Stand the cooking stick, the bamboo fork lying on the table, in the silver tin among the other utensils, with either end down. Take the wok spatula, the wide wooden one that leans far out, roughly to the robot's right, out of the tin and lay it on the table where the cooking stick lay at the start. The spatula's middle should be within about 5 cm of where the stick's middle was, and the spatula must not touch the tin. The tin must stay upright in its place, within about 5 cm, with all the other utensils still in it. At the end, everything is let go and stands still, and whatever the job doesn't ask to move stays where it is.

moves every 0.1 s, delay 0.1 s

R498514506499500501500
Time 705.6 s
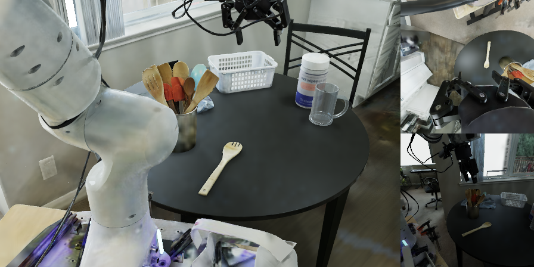C533 R537584470523597510412516545087e456510364

R497528511498500502500
R497527511
R497534516499500502491
R496537519499500503491
R495542521499500503493
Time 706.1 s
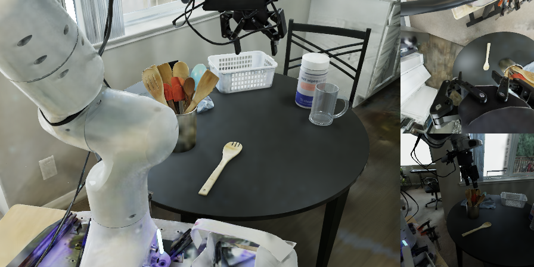C533 R536592473521597507411516544082e458508368

R496533517
R496535517499501503495
R496537518499501503495
R495541520499501504494
R495533517
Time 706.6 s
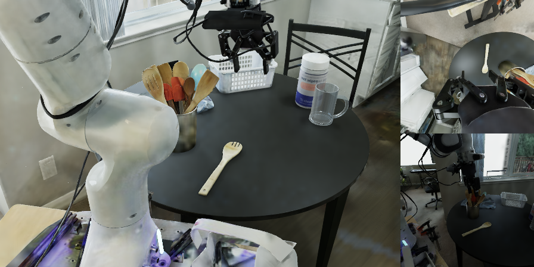C533 R535605478518598504411514542073e463506377

R496535518499501503494
R496537519499501503494
R495541521499501503495
R497532518
R497534519499501502495
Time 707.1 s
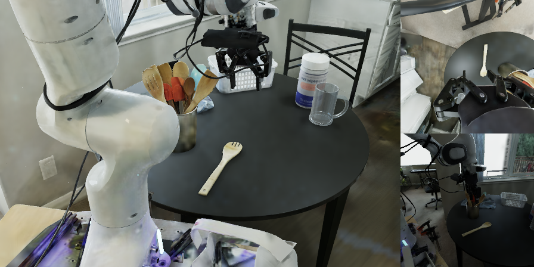C533 R533619483514599501410512542067e468505388

R497536521499501503495
R497539524499501503495
R499531520
R500533521499501503495
R499536522499501503495
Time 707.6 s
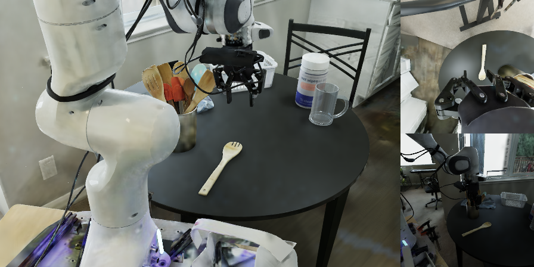C533 R530633488511599499409510541061e473506401

R499540525498501503495
R499532521
R500534522498500503495
R499536523499500503495
R499541525499500503500
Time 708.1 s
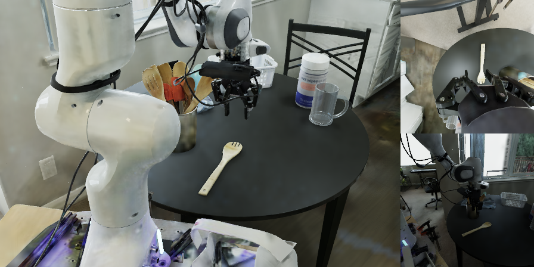C533 R529645493507600495409509541054e477509414

R500532521
R500535522499499503494
R500537523499499503494
R499541525499499503495
R500533521
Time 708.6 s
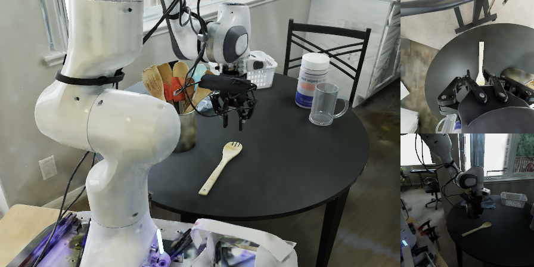C533 R527658499504600493409507542045e481515426

R500536521499499503495
R500538522499499503495
R499542525499499504500
R500533521499499503500
R501536522499499503500
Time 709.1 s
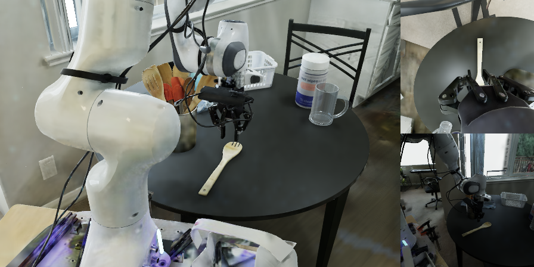C533 R525672504501599489409505541040e485523438

R501538523499499503500
R500542525499499504500
R500534521500499504500
R501535520500500504500
R501532519500500504500
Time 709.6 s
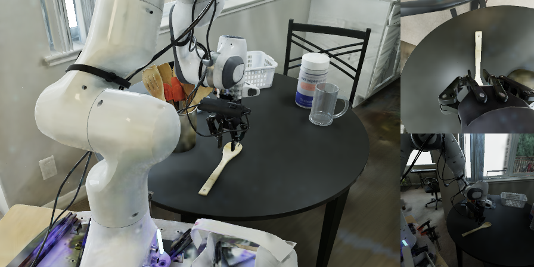C533 R523685510498599486408504540040e488533448

R501530518500500503500
R501527517500499503500
R501522515500499503500
R501518513500500503500
R501514511500500503500
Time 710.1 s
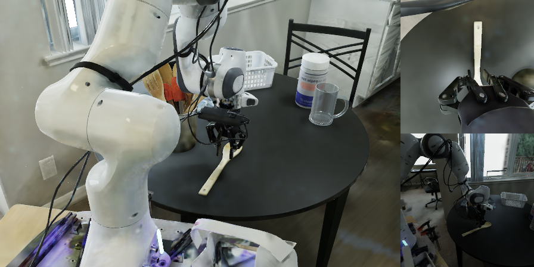C533 R523695514496599485408503540040e490542454

R500511509500500503500
R500509508499500503500
R499509507499500503500
R500508507499500503500
R499508506500500503500
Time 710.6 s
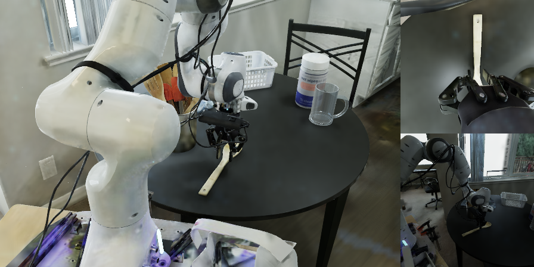C533 R523700516496599484408502540040e491546457

R500505505
R500502504
R500500503
R500499503
R500499502
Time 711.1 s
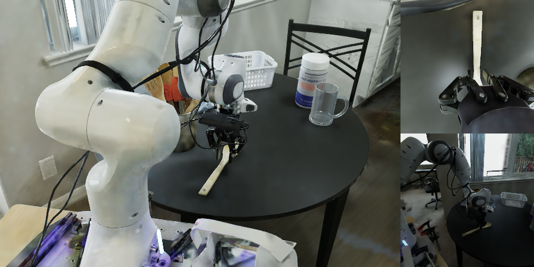C533 R522702517495599484408502540040e492548458

hold
hold
hold
hold
hold
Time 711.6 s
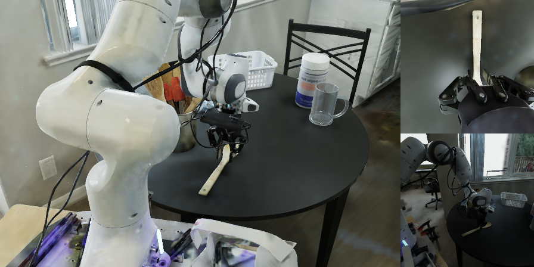C533 R523701518493599484408500540040e493548457

hold
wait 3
R500503501
R500507502
R500509502
R500511502
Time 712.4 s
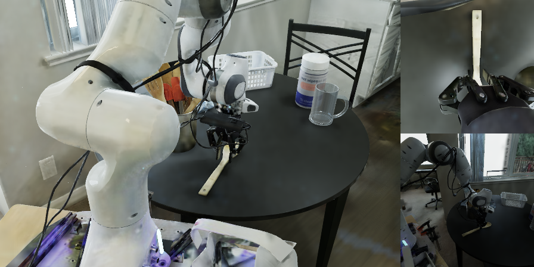C533 R522702518493598484408500540040e493549458

R500511502
R500509502
R500509503
R501509503
R501507503
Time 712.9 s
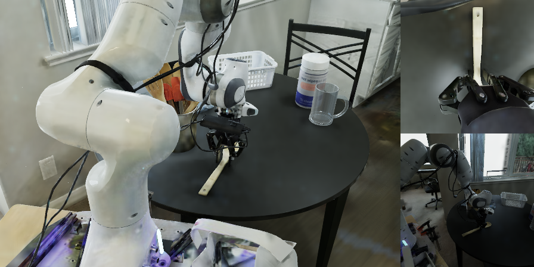C533 R522705518492598483408500539040e494551459

R501505503
R501503503
R501503503
R501503503
R500503502501500499460
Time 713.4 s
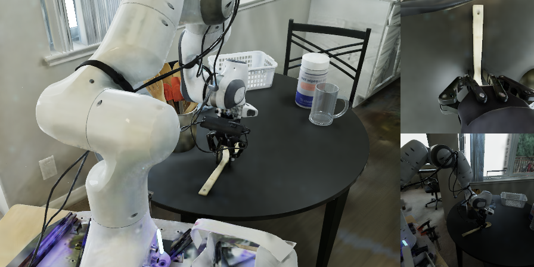C533 R522706518492598484408500539040e494552459

R500502501500500499460
R499503500500500499461
R499502499500500500471
R498503499500500500473
R498503498500500500473
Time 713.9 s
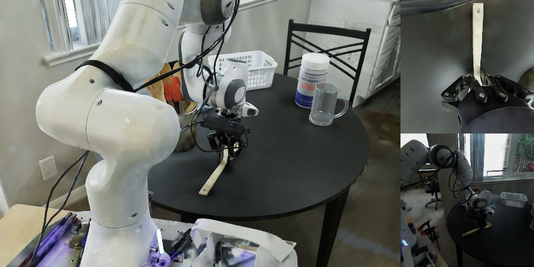C533 R523706519493598484408500539026e494552459

R498503498500500500473
R498503499
R498503498
R498503499
R498503499
R498503499
R498503498
R498503498
R498503498
R498503498
R498503499
R498503499
R498503498
R493489493503498500490
R488475488507495501490
R480456480512490502490
R473436471516487504490
R479440470512489503490
R477433466513488503490
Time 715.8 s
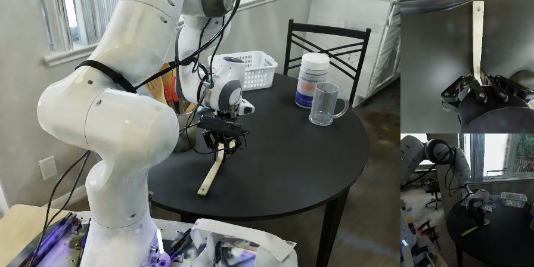C533 R518700518492600495405493531026e495545454

R475431467515486502490
R470430470518484503490
R469428471519483503490
R471429475520482502490
R473430479520481500490
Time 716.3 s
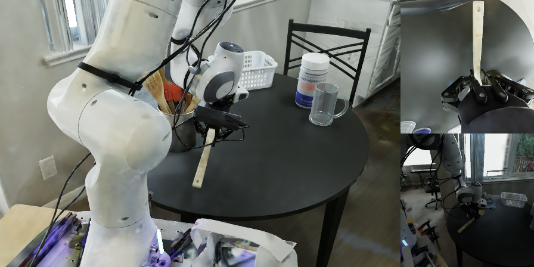C533 R508680514483597516403481512026e498528436

R475433486519481499490
R476436492519481499490
R477438500518481499490
R478440507519481498490
R477442515518481499490
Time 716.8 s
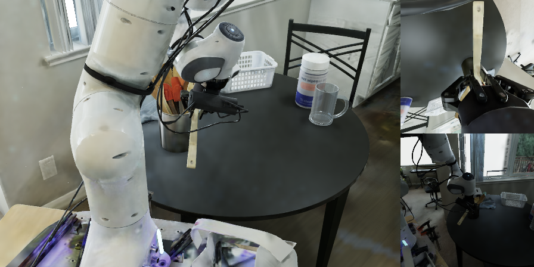C533 R497655517473588539404477486026e500517416

R475444520518481500490
R474447528518481501490
R472447536519481502490
R472448543520480504490
R471449547521480505490
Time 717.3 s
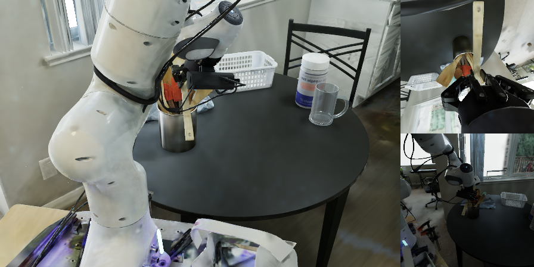C533 R488634528463577552409483461026e503516405

R473458545521481505490
R475468539519482505490
R477478533516484505490
R484489521511488503490
R486496517509489502490
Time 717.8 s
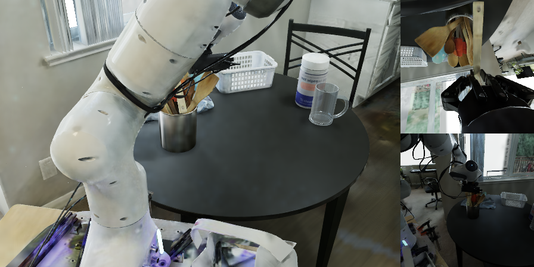C533 R479620542449562560419490442026e516524405

R486500515509489501490
R486502515509489500490
R487502514508490500490
R489503512507492500490
R491504509506493500490
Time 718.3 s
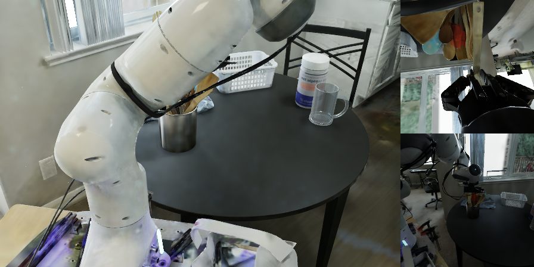C533 R475619547441554561425493434026e524532408

R491506507506493499490
R492508506506493499490
R491509506506493498490
R493508505504494498490
R495506504503496498490
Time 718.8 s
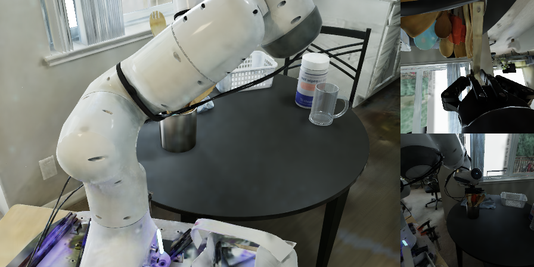C533 R472620549437548561429496430026e529538409

R497505503502497497490
R499504501501497497490
R499504500501497496490
R499505500500497496490
R499504500500498497490
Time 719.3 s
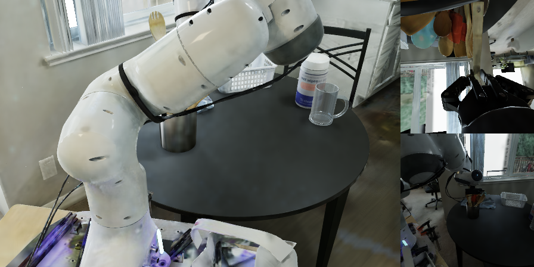C533 R471620550436547561430498428026e531541410

R499504500
R499502499
hold
hold
hold
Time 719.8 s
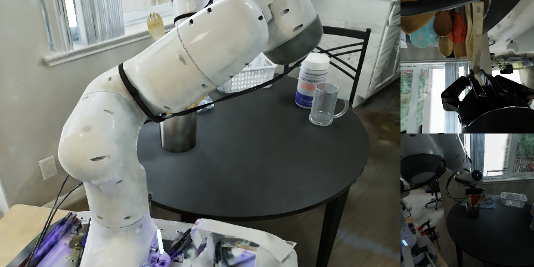C533 R471621550436547560431499427026e530541411

hold
hold
hold
hold
hold
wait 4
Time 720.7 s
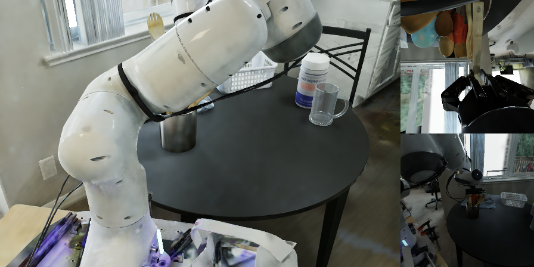C533 R471621550436548560431500427026e530541411

hold
R499514498
R499527497
R498539497
R495545498
R493546501503499501490
R491547502504499501490
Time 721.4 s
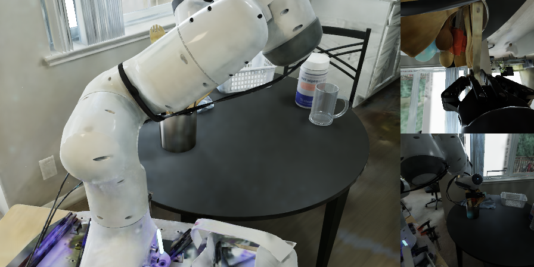C533 R473631548437551558431498428026e531544413

R491548503504499502490
R491547504504499502490
R492534506504500503490
R492530507504500502490
R493527508504500502490
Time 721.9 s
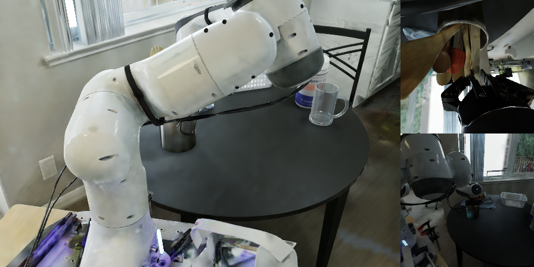C533 R472647546436551558432498427026e536554416

R493526508504500501490
R493523508504500501490
R492522507503500501490
R492521506503500501490
R492521505
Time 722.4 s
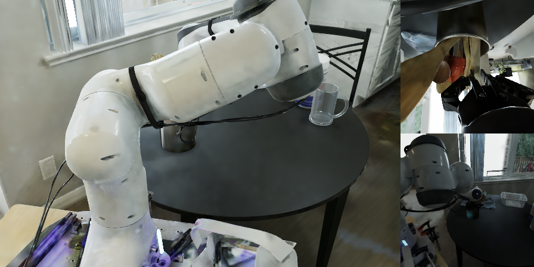C533 R472653546436550558432498427026e538561418

R492522504
R492522504
R492523503
R492523503
R492520502
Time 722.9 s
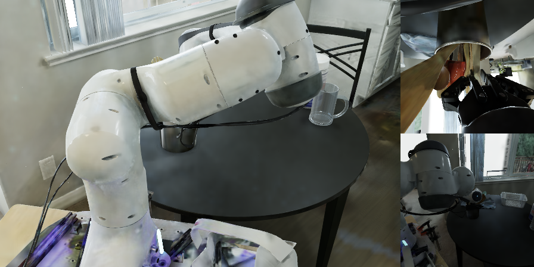C533 R472656547435549558432498427026e539564418

R491517502
R491514502
R491512502
R491512502
R491512502
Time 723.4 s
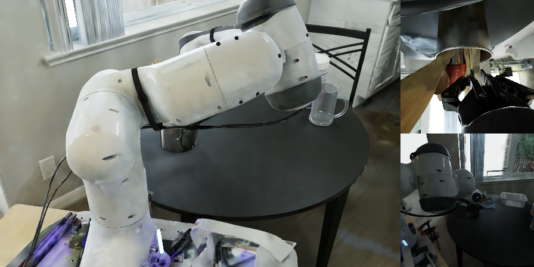C533 R472658547436549559432498427026e539566419

R492511502
R493509502
R496504502
hold
R501497501
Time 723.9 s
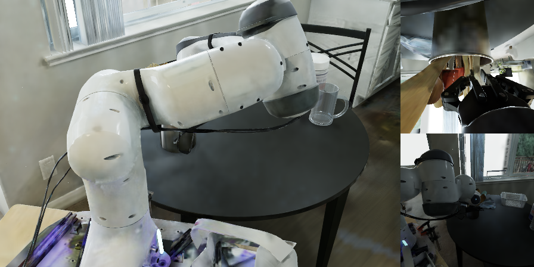C533 R469662547435548559432499427026e540570420

R502496500
R502496500
R502496500
R502496500
R502496500
R502496499
R502496499
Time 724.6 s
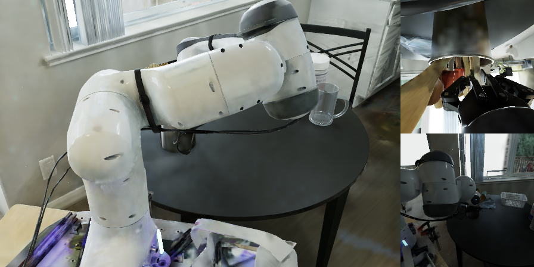C533 R470662548435548559432499427026e540571420

R501496499
R500496499
R499497499
R498498498
R498499498
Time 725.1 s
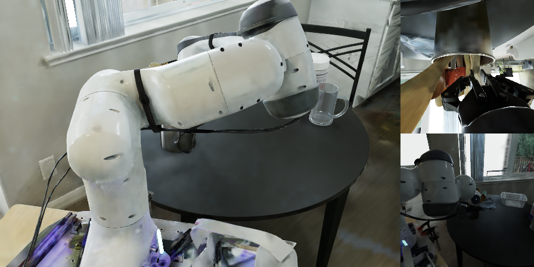C533 R471661548436548560432500427026e540570420

R497500498
R497500498
R498500498
R498500498
hold
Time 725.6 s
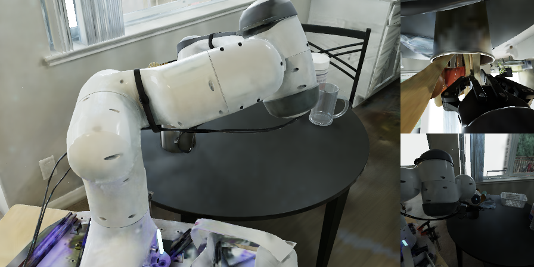C533 R470661548435548559432499427026e540570420

hold
hold
hold
R501500499500500500517
R501500499500500500517
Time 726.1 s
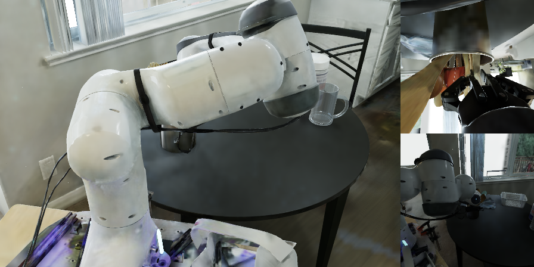C533 R470661548435548559432499427026e540570420

R501500499500500500517
R501500499500500500512
R500500500
hold
hold
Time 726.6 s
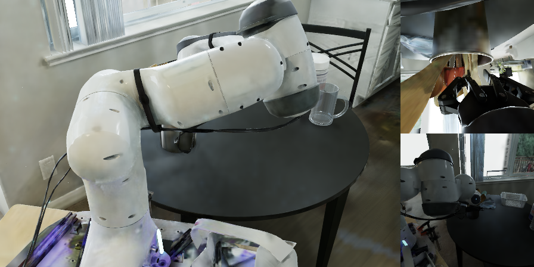C533 R470661547435548559432499427043e540569419

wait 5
R508490493
R515479486
R522473482498506501500
R526471479495512502500
R523476481493518503509
R519483486492522504509
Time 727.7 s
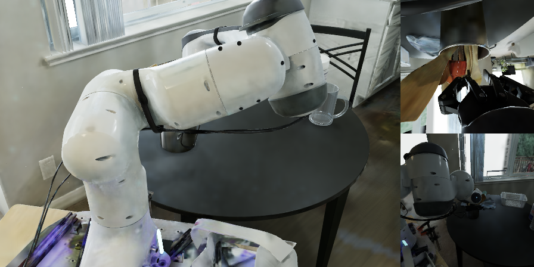C533 R476653544438547563428496431044e541565413

R515489491491524504512
R514491495491525505505
R515491498491526506509
R516489500492526507505
R518489501493527508509
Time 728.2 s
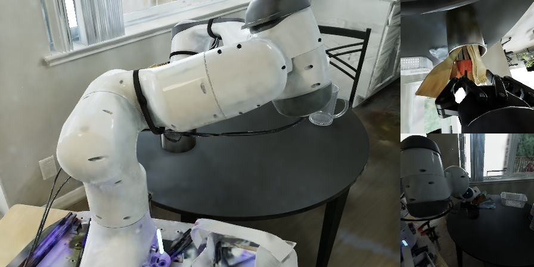C533 R482649541456553572412487455060e542563408

R519490501493527508505
R519491502493527508510
R519492503493527508506
R519493504493527508509e474453528
R520493503492527507500e454421537
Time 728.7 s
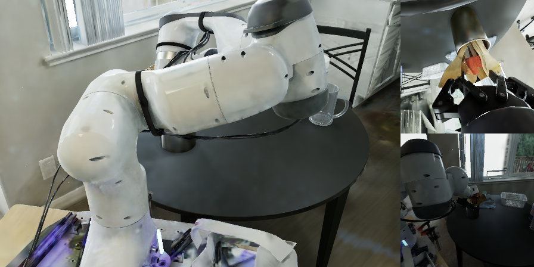C533 R489644542474557578404476486072e541563411

R525493501490528505509e431398545
R530491500488530504505e415389548
R534485501487534505509e407394546
R537479504488538507500e405406541
R538473508490540508505
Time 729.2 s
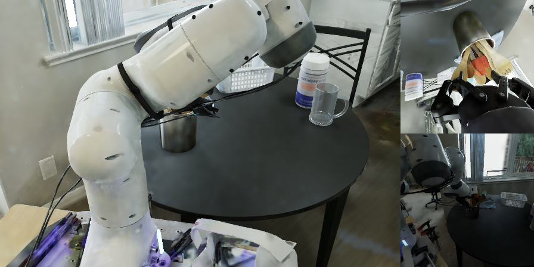C533 R493647542488564576405471509084e528545421

R536472511493537506500
R528476510496526503500
R522485509496519502500
R519493507496515503500e457482513
R518499507496514503500e461487514
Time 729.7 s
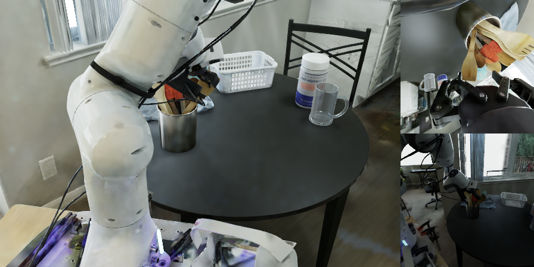C533 R501639544510571570417468545087e503526429

R514499508496513503500
R510498509496512503500
R507498510497511503500
R505498509498508502500
R503501506498505501500
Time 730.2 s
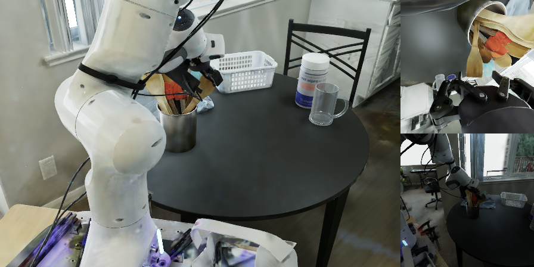C533 R506638546519574565426467559087e491522433

R502505503e490501507
R501508501
R501508501
R500508501
R499506501
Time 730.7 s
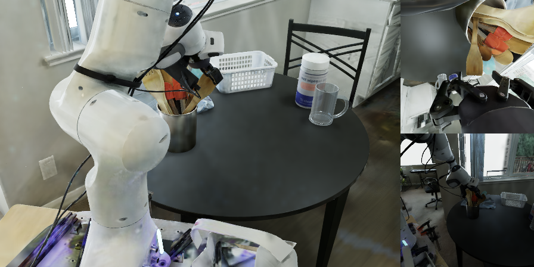C533 R507638547521575563428468562087e487521434

R499505502
R499504501
R500503501
R500503501
R500503501
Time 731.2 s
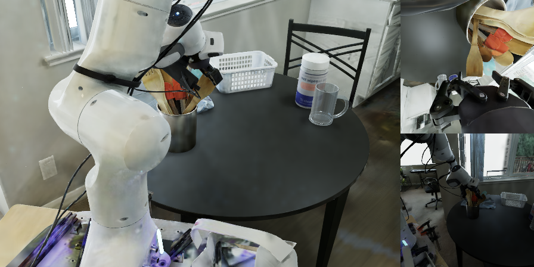C533 R507638547520575563428468562087e487521435

R500503501
R500502501
hold
hold
hold
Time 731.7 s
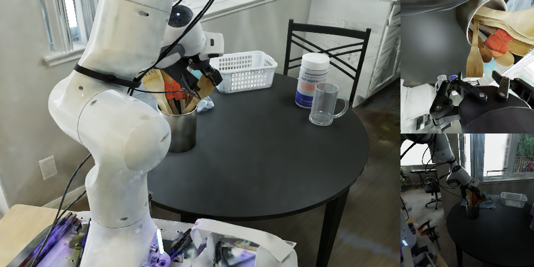C533 R507639547520576562428468562087e488522435

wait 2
R502504503504496501500
R504509507508493503500
R506515509510491504500
R508520507510493505500
R505520508509494505500
